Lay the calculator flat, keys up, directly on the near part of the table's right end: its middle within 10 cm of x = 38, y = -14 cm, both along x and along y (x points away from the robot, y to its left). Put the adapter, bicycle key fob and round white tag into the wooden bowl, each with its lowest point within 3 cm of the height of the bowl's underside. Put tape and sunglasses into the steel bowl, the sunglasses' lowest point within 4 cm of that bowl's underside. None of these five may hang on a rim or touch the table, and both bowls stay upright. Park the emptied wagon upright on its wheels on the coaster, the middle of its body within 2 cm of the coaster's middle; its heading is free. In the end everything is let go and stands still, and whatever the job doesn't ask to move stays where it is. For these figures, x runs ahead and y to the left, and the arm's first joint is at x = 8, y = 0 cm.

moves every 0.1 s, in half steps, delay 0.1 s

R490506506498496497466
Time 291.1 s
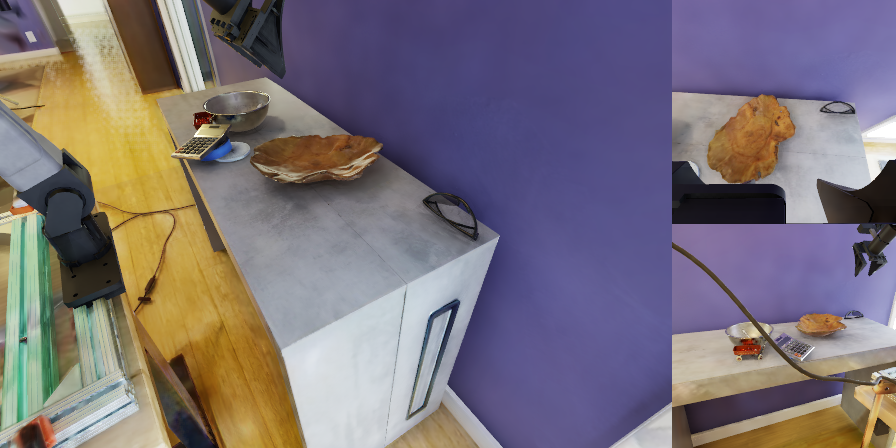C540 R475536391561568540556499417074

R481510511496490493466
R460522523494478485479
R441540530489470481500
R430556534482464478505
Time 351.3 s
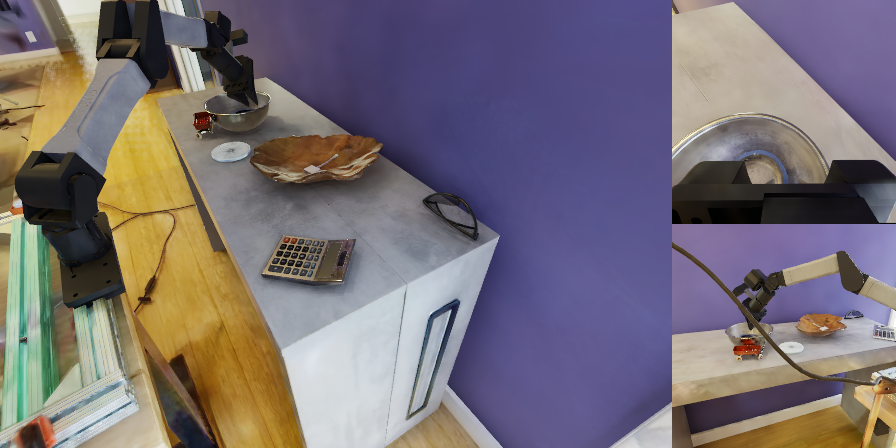C540 R435591506529570565596480480027

R499542487490500499500
R499526491493500500500
R499504494
R498494497
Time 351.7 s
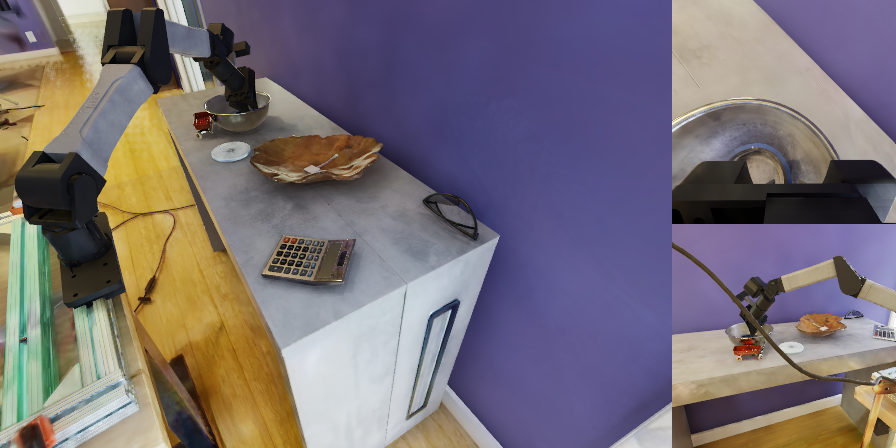C540 R435598505529573562596479480026

R499492498
R498494497
R499494498
R499492498
R500492500
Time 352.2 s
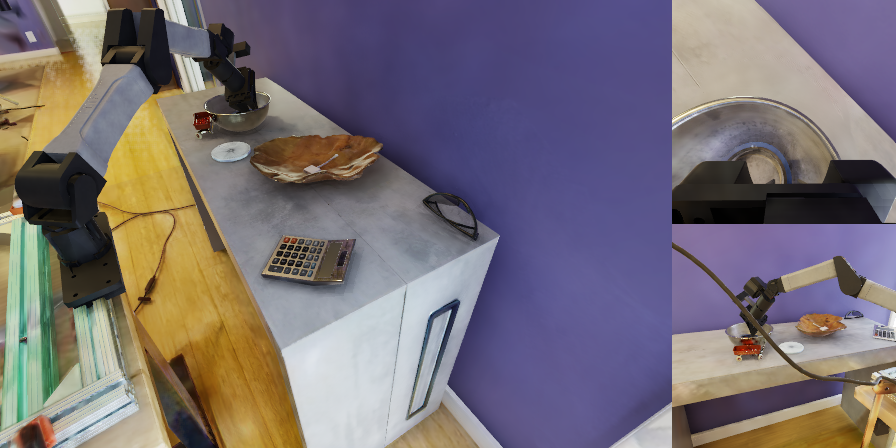C540 R435598504529574561596479480026

R498492501
R499490503
R499490503
R499490503
R500490504
R499492503
R499490503
R499492503
R499492503
R500482504504500500500
R500470507506500499500
R502446511511500498500
R502420515515500498500
R502384511517500497500
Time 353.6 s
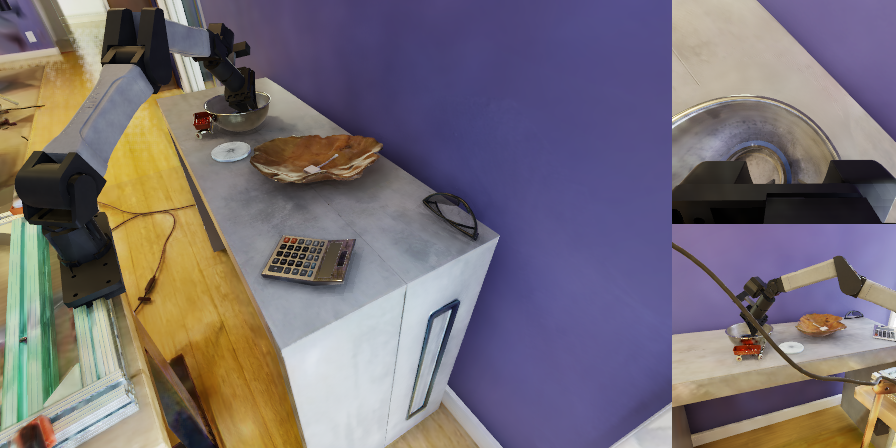C540 R435597504529574561596479480026

R500360504519500496500
R489362493513496499500
R479380480507494500500
R454430460493486504500
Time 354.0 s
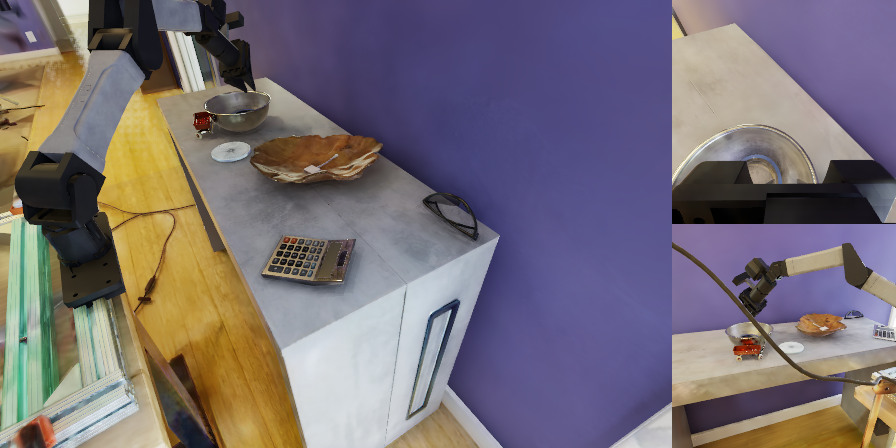C540 R435573506530565570595480478026

R430476443480478505500
R438510448475478505500
R428524447474474508500
R424524445474470511500
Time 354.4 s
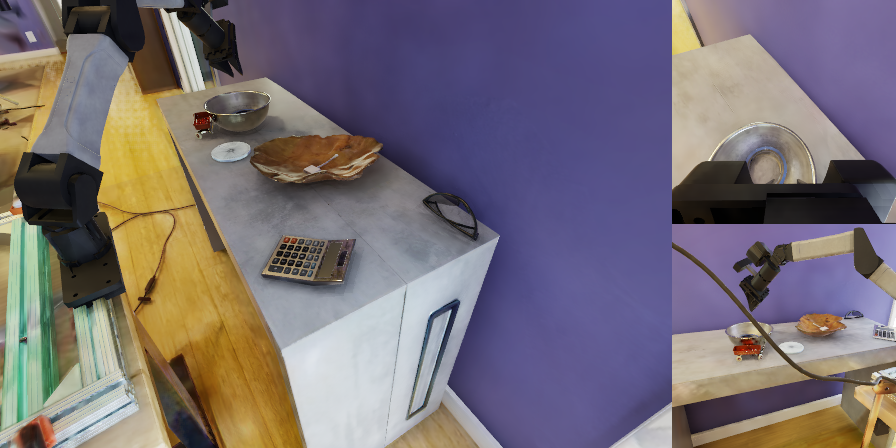C540 R427569501525569568597479487026

R426518441474472511500
R419504443477470511500
R414496443478468513500
R419498443479468512500
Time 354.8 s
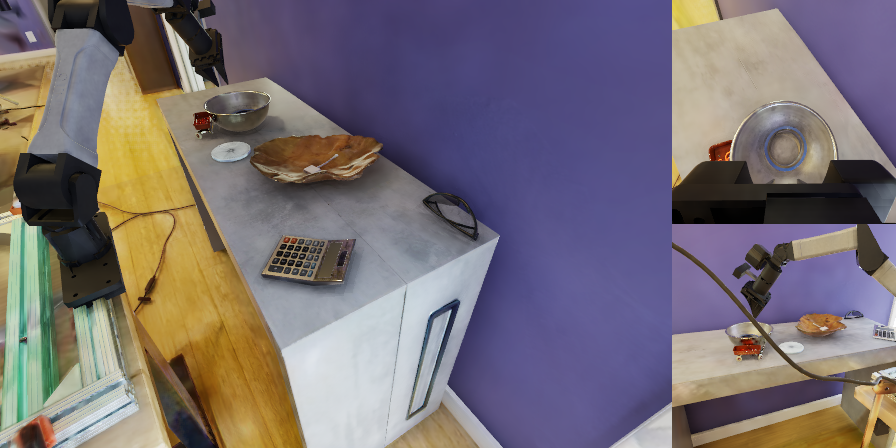C540 R416572494514578561598481501026

R418502441477468511500
R423510443477470511500
R429512446478472510500
R443510454481478511500
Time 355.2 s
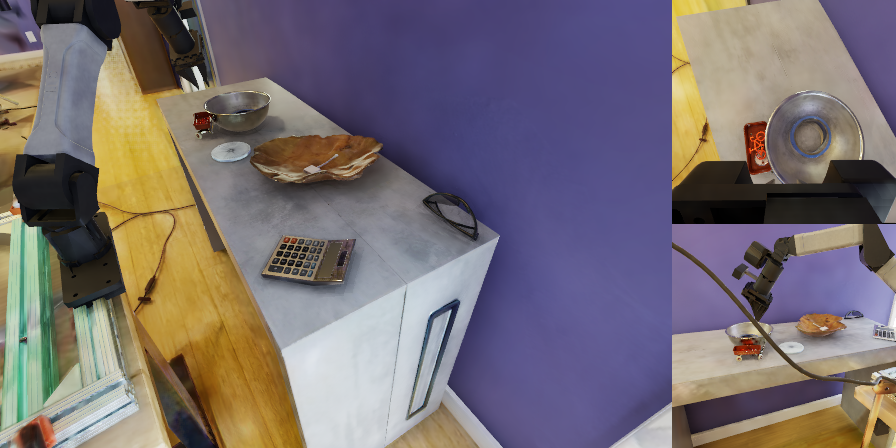C540 R407572489505583556598485514026

R453510463484482509500
R461510472489484509500
R465510479491486508500
R467510482492488507500
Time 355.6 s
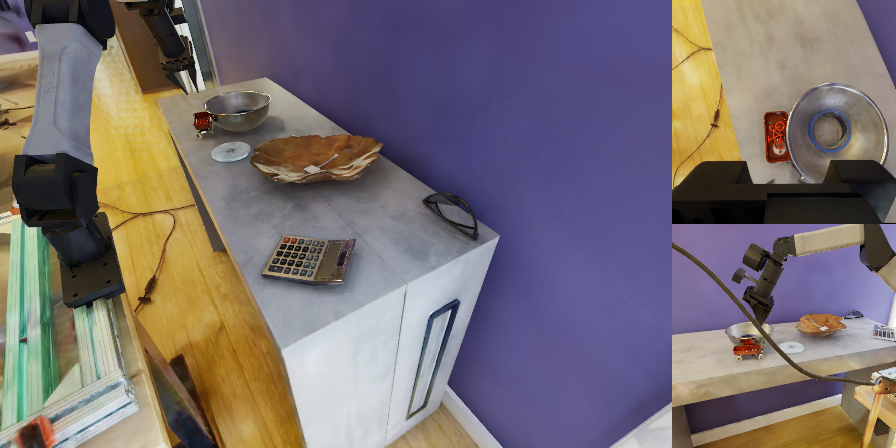C540 R400574485499586551597488522026

R469512483492488507500
R470514485492488507500
R473516486492490507500
R473520486492490507500
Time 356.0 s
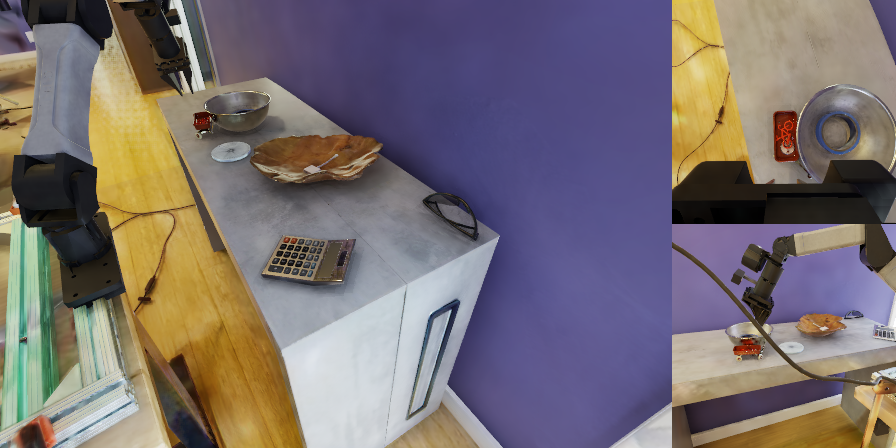C540 R397574484497587549596489526026

R477518488492492507500
R481518488492492507500
R484518488494494506500
R488518491494494506500
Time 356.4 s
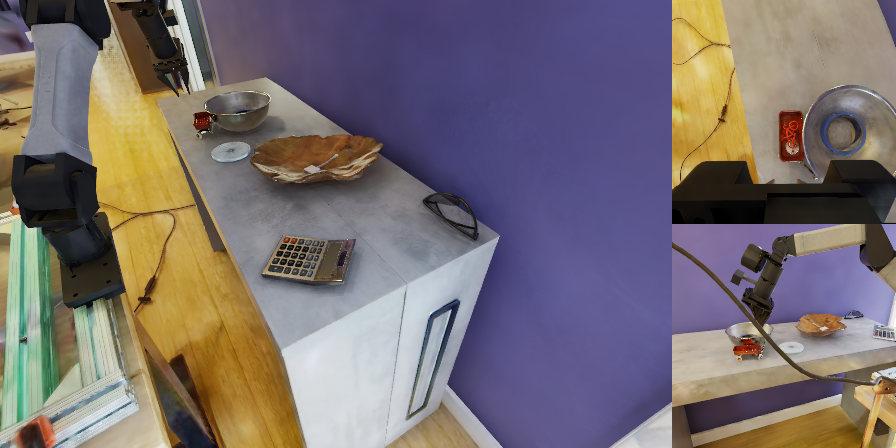C540 R395574484495587549596490527026

R488518491494494506500
R488518491494494506500
R491516492495496503500
R495516491495498503500
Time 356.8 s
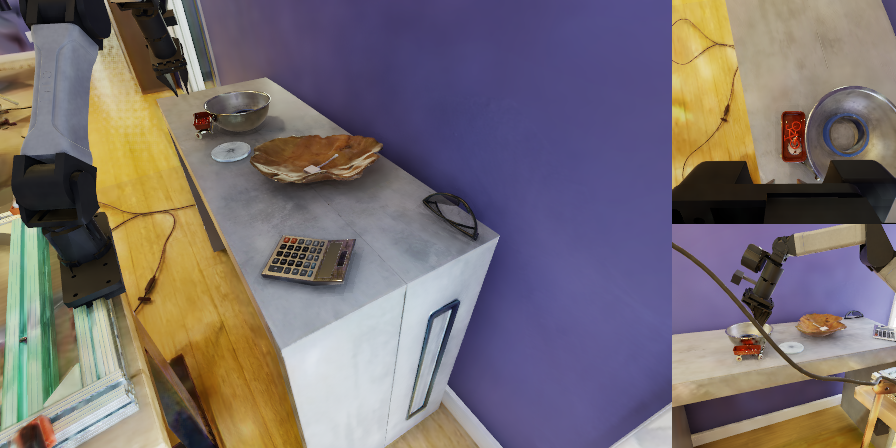C540 R394574484493587548595492529026

R498516492
R499514494
R501510497
R501508497
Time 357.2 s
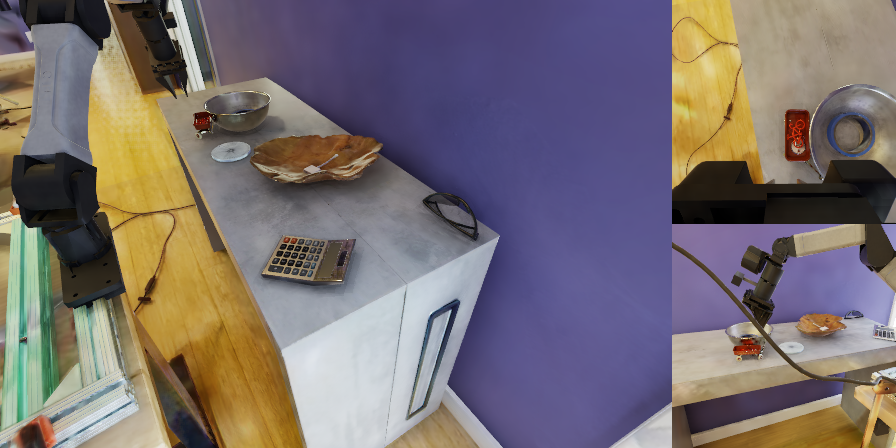C540 R394575483491588547595493530026

R502508499
R502508499
R503504501
R503504501
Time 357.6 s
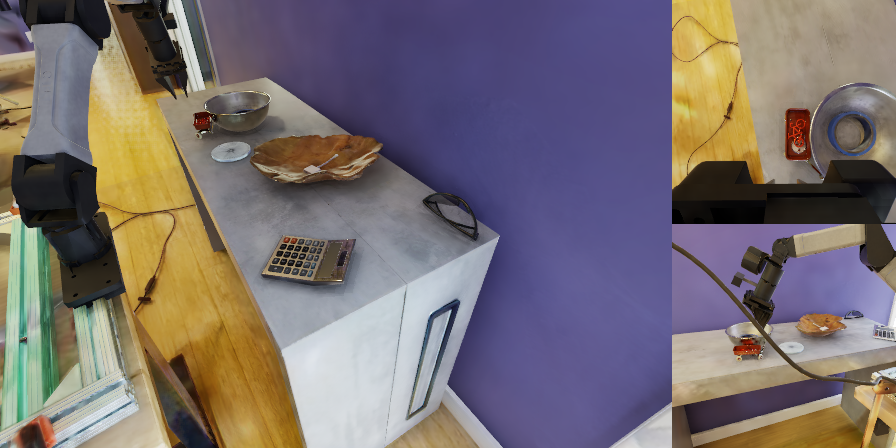C540 R394576482491588546595493530026

R501504502
R501504502
R501504502
R503504501
R501504502
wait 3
R501496502
R501494502
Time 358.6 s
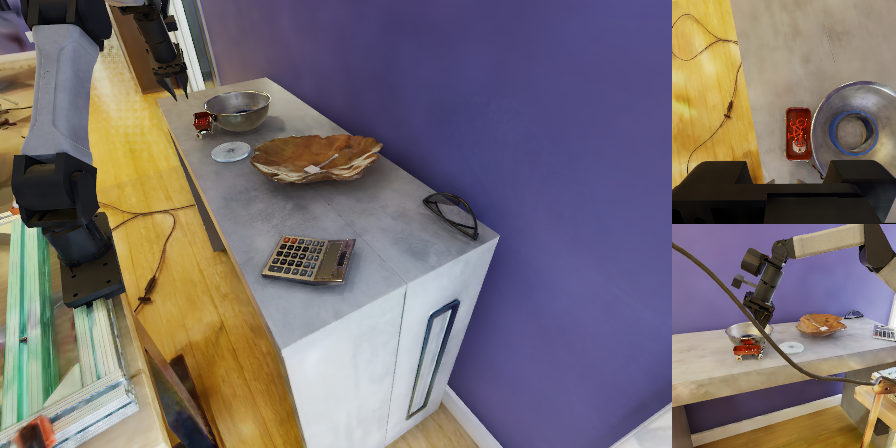C540 R394577482492589546595494530026

R501496502
R500504507
R501512513503500498500
R499532526506500499500
R495548540509502499500
R493558552513502499500
R493558560518502499500
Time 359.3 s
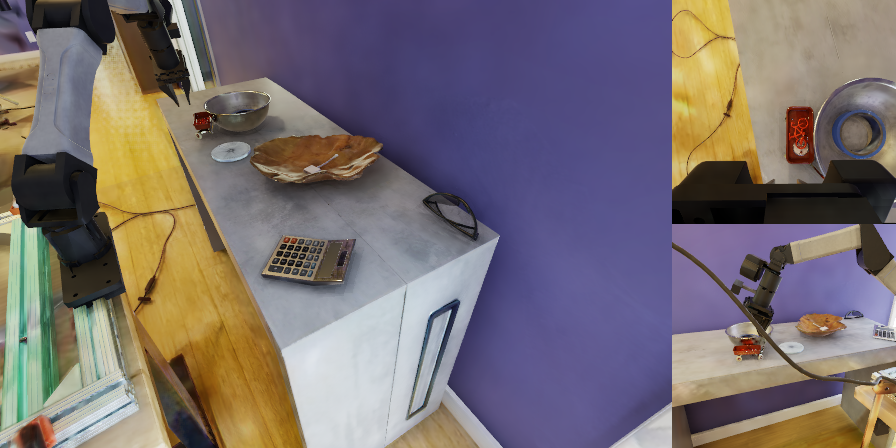C540 R393584484492589544595494530026

R494536554519502501500
R494522550519502501500
R497518543516502500500
R498516536513502499500
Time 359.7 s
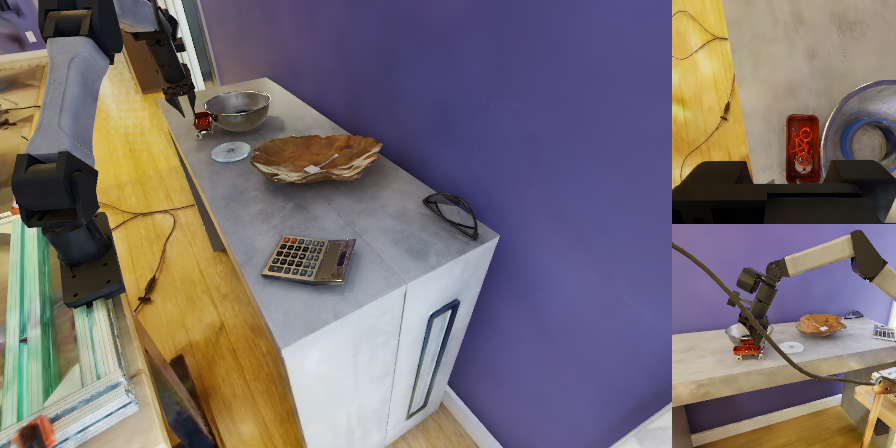C540 R393590488491588547595493530026

R497522527509502499500
R498520524509502499500
R498514524509502499500
R498506524509502499500
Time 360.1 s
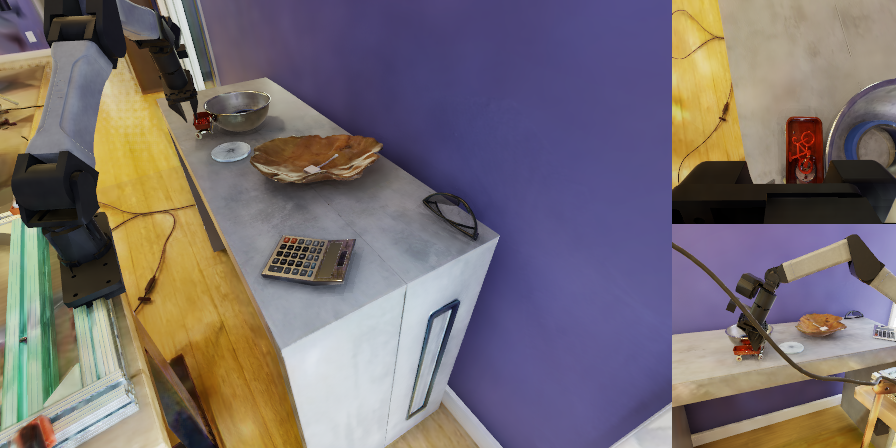C540 R393595489491588547595493530026

R498508520509502499500
R498510520509502499500
R499510522509502499500
R498516517506502499500
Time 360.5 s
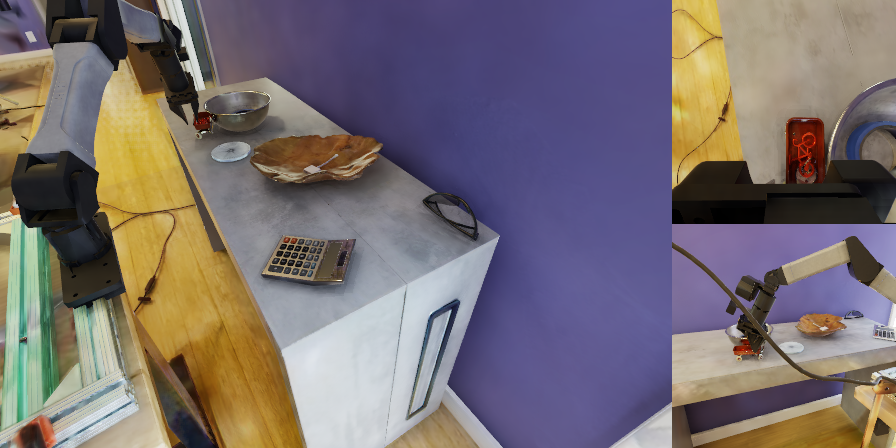C540 R393596489491588547595493530026

R499518514
R499514514
R498504517506502499500
R497496518509502499500
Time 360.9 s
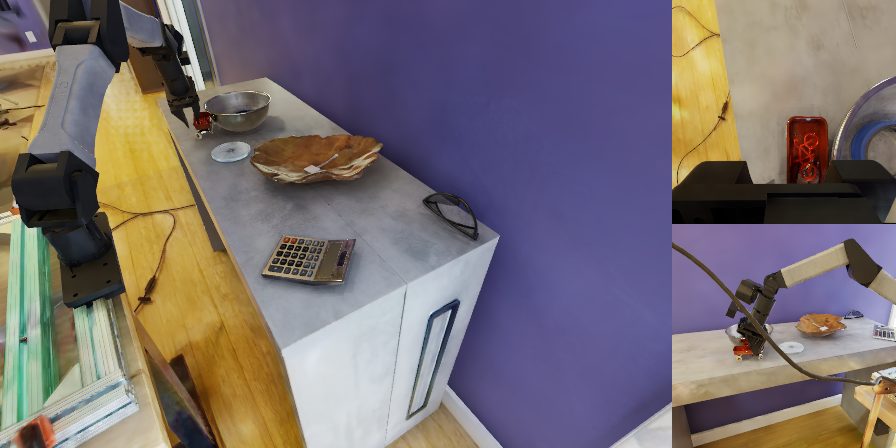C540 R393599489491589545595494530026

R498494520509502499500
R498494517509502499500
R498496513506502499500
R500498507
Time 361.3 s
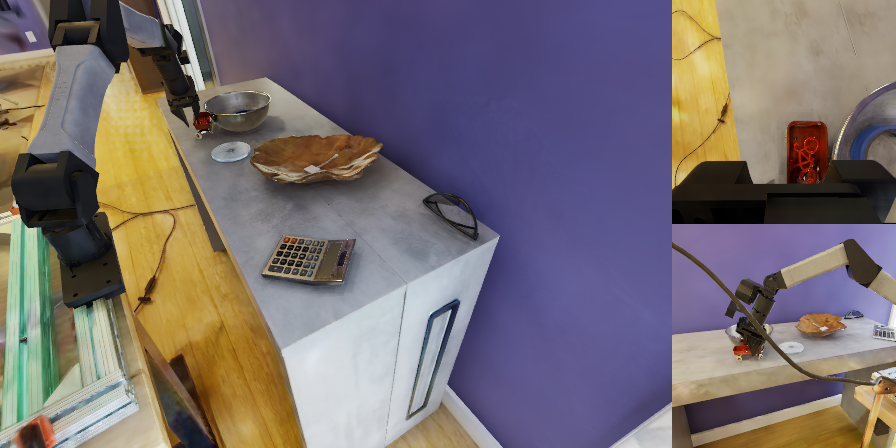C540 R392598491491587548595493530026

hold
hold
hold
R502502496
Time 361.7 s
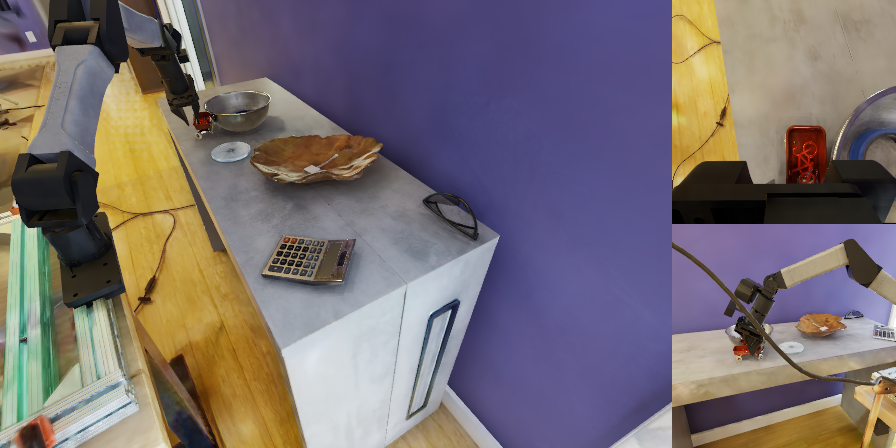C540 R392598491492587549595492530026

R501502497
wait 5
R501502497498500501474
R501502497498500501474
R501502497498500501488
hold
